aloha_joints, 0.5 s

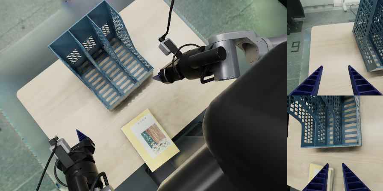R joints -13 -50 41 -132 -28 60 -26, 300 -91 183, 46 41 -79, 5 -90 -44, 29. L joints 29 26 -2 -135 17 42 83, 326 277 208, 80 -9 -59, -11 -99 -1, 53. Camera 170 86 978, 13 -11 -99, -65 -76 0
[0.509, 0.454, -0.029, -2.353, 0.293, 0.727, 1.449, 0.51, -0.228, -0.877, 0.714, -2.301, -0.486, 1.040, -0.448, 0.28]

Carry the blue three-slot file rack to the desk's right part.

[0.281, 0.095, -0.299, -2.287, -0.236, 0.941, 1.309, 0.50, -0.645, -0.743, 0.721, -2.267, -0.412, 1.557, -0.423, 0.29]
